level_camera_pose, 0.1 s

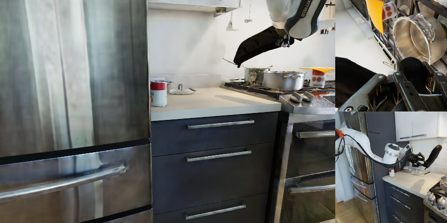R 554 -75 1005, 57 44 69, -52 85 -11, 33. Camera 214, 0 24 97, 100 0 0
R638481501557544569448585489033

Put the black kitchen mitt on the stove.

R646480507557544569448585489000
